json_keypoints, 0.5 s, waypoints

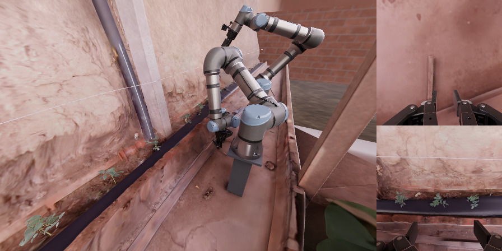R 371 -371 620, 47 -1 -88, -1 -100 1, 88. L 194 29 -45, -10 5 -99, 45 89 0, 30. Camera 6 959 690, 39 -77 -50, -89 -46 0
{"right": {"points": [313.9, -369.1, 725.2, 371.3, -316.8, 619.1, 370.1, -424.3, 620.0]}, "left": {"points": [205.9, 23.1, 74.7, 205.4, 51.3, -44.6, 182.6, 6.5, -44.5]}}

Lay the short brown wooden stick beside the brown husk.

{"left": {"points": [171.5, 7.8, 28.5, 175.3, 34.6, -91.1, 150.3, -9.2, -91.1]}}
